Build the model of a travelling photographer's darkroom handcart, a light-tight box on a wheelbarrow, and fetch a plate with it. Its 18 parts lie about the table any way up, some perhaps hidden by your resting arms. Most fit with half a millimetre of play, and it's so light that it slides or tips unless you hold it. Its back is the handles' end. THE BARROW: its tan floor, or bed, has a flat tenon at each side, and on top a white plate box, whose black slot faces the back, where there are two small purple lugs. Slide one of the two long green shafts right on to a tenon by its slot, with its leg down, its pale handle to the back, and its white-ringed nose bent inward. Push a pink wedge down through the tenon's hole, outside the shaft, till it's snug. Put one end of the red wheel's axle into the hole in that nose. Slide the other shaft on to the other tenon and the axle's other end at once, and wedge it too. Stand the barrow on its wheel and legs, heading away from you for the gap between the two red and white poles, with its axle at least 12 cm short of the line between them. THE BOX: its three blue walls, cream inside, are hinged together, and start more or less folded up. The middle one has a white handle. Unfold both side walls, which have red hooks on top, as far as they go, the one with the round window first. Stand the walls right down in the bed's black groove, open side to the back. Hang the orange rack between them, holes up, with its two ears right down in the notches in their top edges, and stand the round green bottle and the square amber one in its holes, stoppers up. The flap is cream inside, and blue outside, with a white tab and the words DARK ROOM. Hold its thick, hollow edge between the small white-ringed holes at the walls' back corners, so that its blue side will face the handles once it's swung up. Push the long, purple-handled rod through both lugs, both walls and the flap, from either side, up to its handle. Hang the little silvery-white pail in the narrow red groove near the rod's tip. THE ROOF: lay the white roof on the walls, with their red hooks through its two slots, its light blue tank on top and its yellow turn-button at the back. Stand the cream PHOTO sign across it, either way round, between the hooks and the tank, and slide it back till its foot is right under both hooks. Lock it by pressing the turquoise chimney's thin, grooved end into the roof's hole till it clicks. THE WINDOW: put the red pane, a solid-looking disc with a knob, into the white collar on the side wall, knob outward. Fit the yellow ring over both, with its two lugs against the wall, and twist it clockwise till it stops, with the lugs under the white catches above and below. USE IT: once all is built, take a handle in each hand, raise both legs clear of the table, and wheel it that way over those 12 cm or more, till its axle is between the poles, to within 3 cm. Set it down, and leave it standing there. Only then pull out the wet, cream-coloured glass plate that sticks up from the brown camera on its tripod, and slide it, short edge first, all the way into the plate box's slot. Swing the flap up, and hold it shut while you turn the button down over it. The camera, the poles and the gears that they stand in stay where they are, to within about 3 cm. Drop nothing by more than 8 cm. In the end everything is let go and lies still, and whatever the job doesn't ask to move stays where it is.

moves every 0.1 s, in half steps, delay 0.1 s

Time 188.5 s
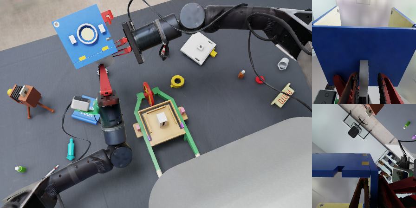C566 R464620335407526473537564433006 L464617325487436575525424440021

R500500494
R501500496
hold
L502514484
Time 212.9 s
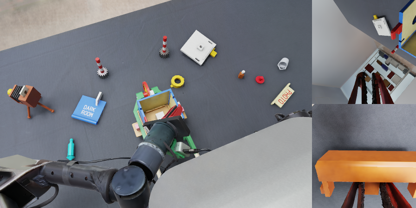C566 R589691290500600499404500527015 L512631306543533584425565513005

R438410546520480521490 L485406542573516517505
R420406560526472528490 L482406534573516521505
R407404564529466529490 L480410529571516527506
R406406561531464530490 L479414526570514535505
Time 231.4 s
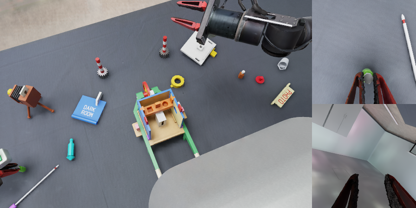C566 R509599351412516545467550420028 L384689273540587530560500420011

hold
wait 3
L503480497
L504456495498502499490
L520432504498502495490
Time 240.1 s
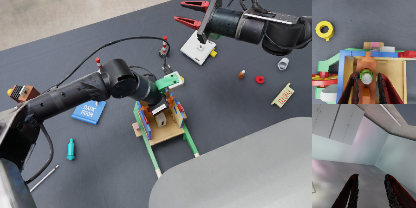C566 R513603356417522551457533416028 L505659319546587518537499407021

R570568567437548511500 L488478497
R575566560437548511500 L478456491
R577562550440548515505 L455442499504496501500
R583558546442552515505 L436436515507492503500
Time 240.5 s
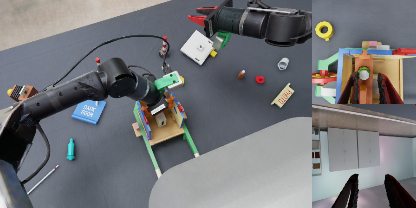C566 R526616368432542560431490429029 L504655318547587518537499407021

R585558536443554514505 L404448545512480503500
R585554530445554514500 L384456569516472502500
R584552521446554517500 L371464579518466503500
R586552515448556518500 L368464582518466503500
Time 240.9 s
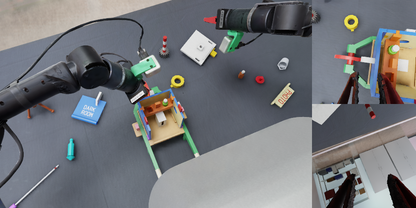C566 R541629374449562560414458470034 L486646327542586530549507413021

R584554506448558516500 L379466576518470503500
R584556501448560516500 L385466572518470503500
R578556495449558514506 L414472554513478501500
R577556490449560514506 L435478538510484502500
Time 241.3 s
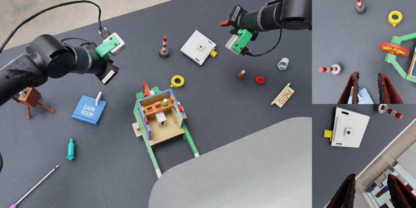C566 R557639375464578551419446525036 L464641341532582547565517426021

R573560484451562515500 L468486520506492500500
R570562481453562515500 L489490506
R565568479453562515500 L497492503
R563570478452562513500 L497492501
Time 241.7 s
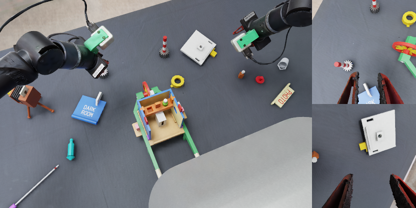C566 R569650372473589535448455573040 L459640344530581551568519429021

R559578476452564513500 L497492501
R555582477455564514500 L497492501
R550586477459562511500 L497494501
R548588478462558508500 L497496501
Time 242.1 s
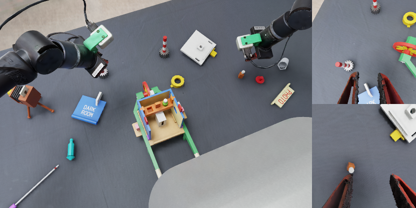C566 R580665367474595516491481598040 L458639345530581551568520430021

R536572485472544506500
R527554487480532503500
R512528492488516502500
R501512496
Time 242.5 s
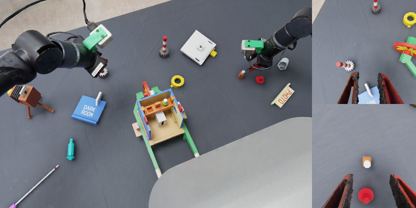C566 R587677364474596506520499598040 L458639345529580552568520430021

R496504499
hold
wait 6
R495520502
R490540504501500498500
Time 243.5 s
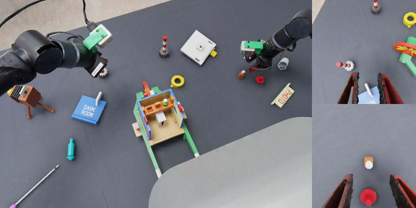C566 R587679364473596505521501598040 L458639345529580552568520430021

R487550501501500498491
R486548498501500498491
R492534499501500498493
R494522500
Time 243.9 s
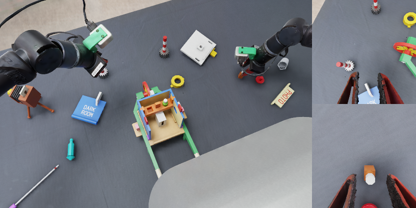C566 R585686364474596506522500598033 L458639345529580552568520430021

R497508501
hold
R501500503500500500470
R501500503500500500470
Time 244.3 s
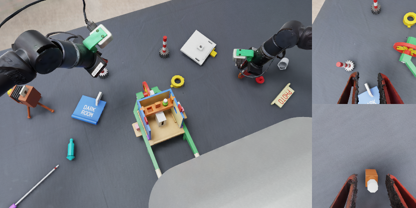C566 R584689364474596506522500598023 L458639345529580552568520430021

R500500500500500500484
R500500500500500500491
R500500500500500500491
R500500500500500500491
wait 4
R499476497
R499452493
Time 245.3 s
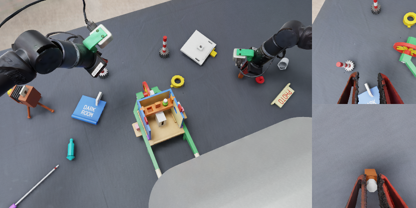C566 R584689364474596505522500598011 L458639345529580552568520430021

R484430485500496500491
R473414482502494501491
R442410468502488501491
R422410458502484501491
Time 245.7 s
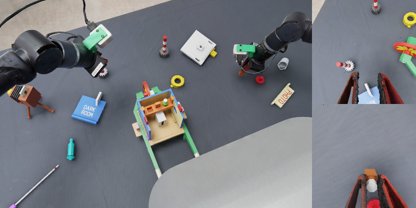C566 R581679361475597504519501598011 L458639345529580552568520430021

R407414452502482501491
R398418448502480501491
R392424446502478501491
R391428445502478501491
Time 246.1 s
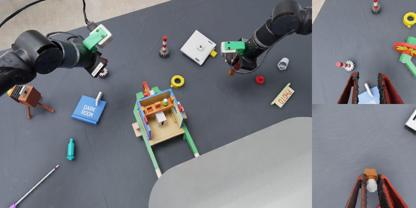C566 R562661351474597502508501600011 L458639345529580552568520430021

R388434442502478501491
R386440441502476501491
R383450438502476501491
R381456437503476499491
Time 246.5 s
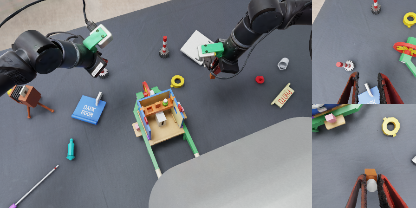C566 R544651341474596499497501600011 L458639345529580552568520430021

R377466435501476498491
R375472435500476500491
R374484434502476501491
R375492436502476501491
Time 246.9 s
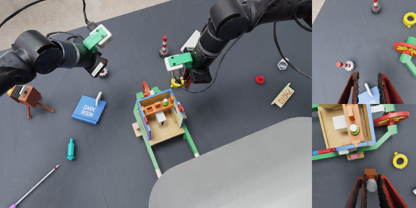C566 R518644327474596494480500598011 L458639345529580552568520430021

R381508437502476501491
R389522438500478500491
R424536454500486500491
R456546469500490500491
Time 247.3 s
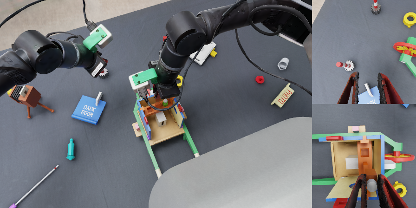C566 R497645316475596492466499594011 L458639345529580552568520430021

R485538490
R496528500
R499514504
R499504502
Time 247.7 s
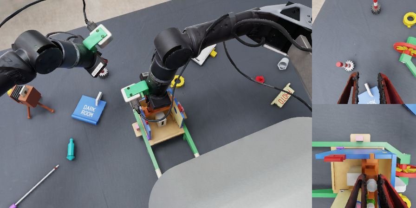C566 R493652313475596491464500593011 L458639345529580552568520430021

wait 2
R499502502
R499506502
R499508502501502498491
R500510500
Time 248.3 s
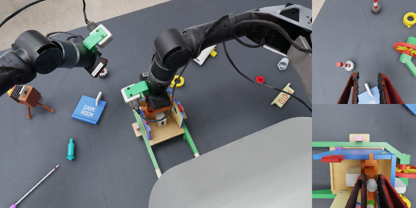C566 R493653314475596491464499593011 L458639345529580552568520430021

R500508500
R500506500
hold
hold
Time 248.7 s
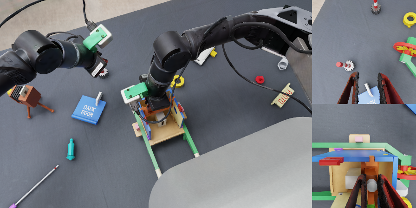C566 R493654313475596491464499593011 L458639345529580552568520430021

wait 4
R502502501
R504504500499502497491
R505502498
hold
R500502500
R499504502
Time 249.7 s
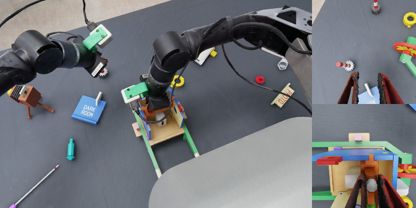C566 R493654314476597491465500594011 L458639345529580552568520430021

R498508499
R498510499499498502491
R498514499
R500514500
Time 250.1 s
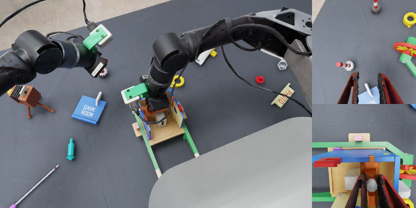C566 R493656314476597491465500594011 L458639345529580552568520430021

R500514500
R500512500
R500510500
R500506500
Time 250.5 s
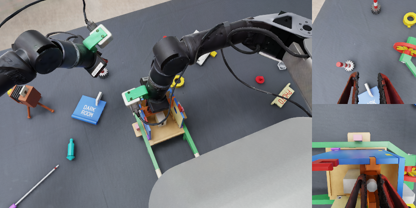C566 R493658314476597491465500594011 L458639345529580552568520430021

R500506500
R500504500
R500504500
R501504498
R501504498
R500504500
R500504500
R503504499
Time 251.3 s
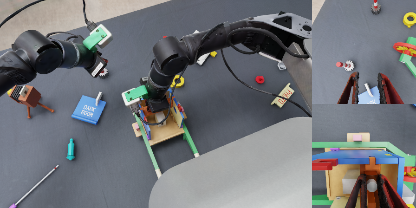C566 R493659314476597491465500594011 L458639345529580552568520430021

R503504499
R501502498 L489538496488488502505
R501500496 L478574489478476502505
R501500496500500500514 L468606487471470503509
R501500496500500500512 L472628484467466502507
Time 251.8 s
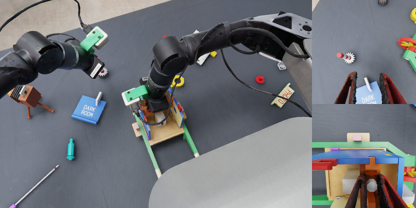C566 R493659314476597491465500594011 L454643345524583550574517435025

R501500498500500500509 L470630484467464502508
R499490504 L473626482468466504505
R504470506 L476620484469468503500
R509456506 L480614485470468501500
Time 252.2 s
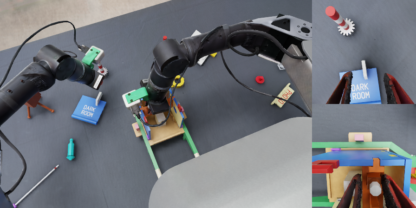C566 R493660313476597490465501594021 L446666342512593535589506454036

R511444509 L490586487476476501500
R513444510 L500562489483484500500
R511456509 L507532494492494499500
R508466507 L506514496
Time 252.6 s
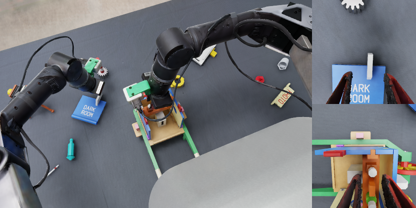C566 R495652314476597490465501594021 L441683340505597522595501470036

R505480504 L504508495
R504490501 L502508494
R504494501 L502508494
R502496501 L503506497
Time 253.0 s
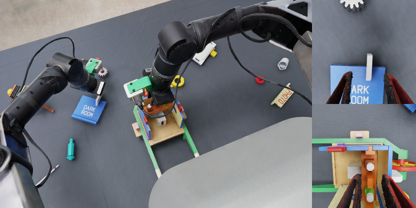C566 R495649315475596491465500594021 L442684340505598521596501471036

R502496501 L503502499
R502496501
R502496501
R502496501
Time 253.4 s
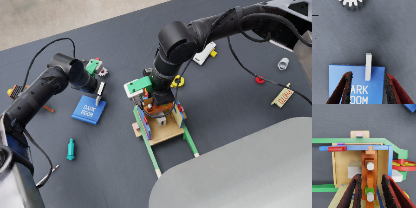C566 R495648315475596491465500594021 L442685340505598520596501471036

hold
hold
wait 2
L502522505
L503542510
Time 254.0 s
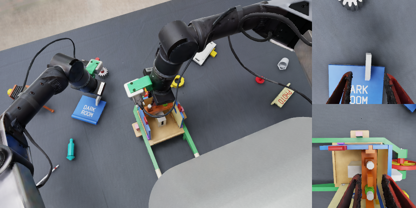C566 R496648315475597491465500594021 L442685340506598520596501471036

L508554507500500500492
L513554510500500500492
L510536508501500498493
L509522506
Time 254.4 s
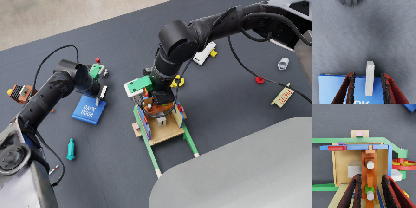C566 R496648315475597491465500594021 L442694341506598519596500472028

L502510505
L501504503
L503502503500502500473
L501500503502502501473
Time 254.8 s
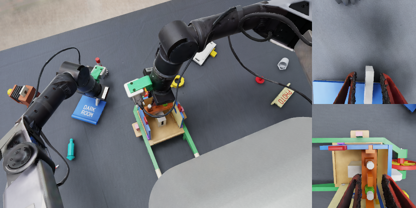C566 R496648315475597491465500594021 L443696341506598519596500471020

L501500503502500501487
L499500502500500500493
L499500502500500500493
L497500501502500501493
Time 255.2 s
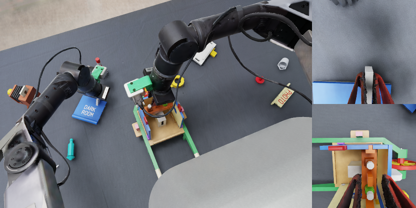C566 R496648315475597491465500594021 L443696341506598519596500471008

hold
hold
hold
hold
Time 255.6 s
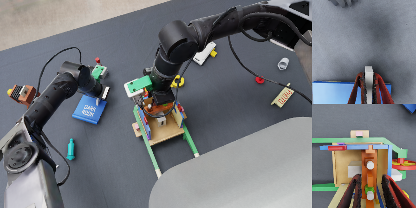C566 R496648315475597491465500594021 L443696342506598519596500470008

R493492495508484516500 L501476498
R489482489519470533500 L501452496
R489474485526462547500 L510426480495496496493
R492472482526458554500 L516402470493494491493
R497472481526456554500 L531388454489492485493
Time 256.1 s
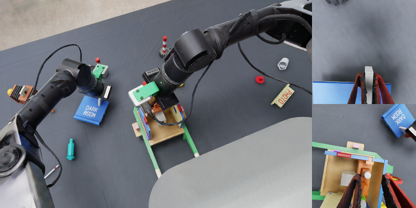C566 R493643311453588496448476582021 L447689338509598517596496473008

R498472484528456554500 L542386439487490480493
R497472481528456554500 L548384433485490479493
R497474481526458554500 L547386433485490479493
R496476483523460550500 L548386433485490479493
